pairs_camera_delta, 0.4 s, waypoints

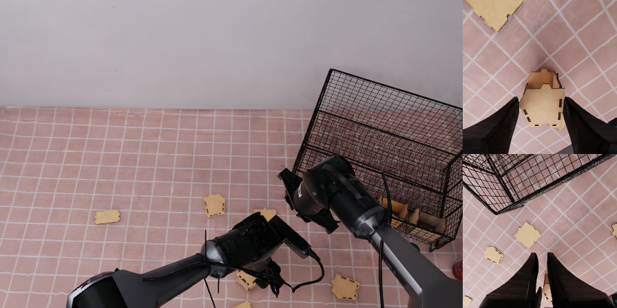R 137 110 832, -8 35 94, 64 73 -22, 12. L 42 236 859, -2 47 88, 71 62 -32, 51. Camera 939, 1 -47 -88

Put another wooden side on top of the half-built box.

R: position x=+0 y=+0 z=+0 grip=-1 | L: position x=+1 y=+0 z=+0 rotation rx=+0.1 ry=+0.0 rz=+0.2 grip=-8
